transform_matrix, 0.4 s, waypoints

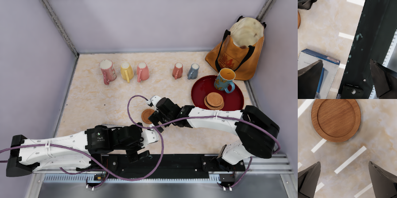R 212 -19 46, 39 42 -82, 74 -68 0, 87. L 60 85 123, 17 -58 -80, -96 -27 -1, 86. Camera -107 17 855, 49 4 -87, 1 -100 -4
right matrix: 0.552 0.737 0.390 0.212 0.603 -0.676 0.424 -0.019 0.576 0.001 -0.818 0.046; gripper: 0.087
left matrix: 0.212 -0.963 0.165 0.060 -0.773 -0.268 -0.575 0.085 0.599 -0.006 -0.801 0.123; gripper: 0.086

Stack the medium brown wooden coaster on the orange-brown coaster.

right matrix: 0.549 0.724 0.417 0.217 0.575 -0.689 0.441 0.014 0.607 -0.002 -0.795 0.046
left matrix: 0.219 -0.962 0.161 0.059 -0.767 -0.271 -0.582 0.085 0.603 0.004 -0.797 0.122; gripper: 0.087
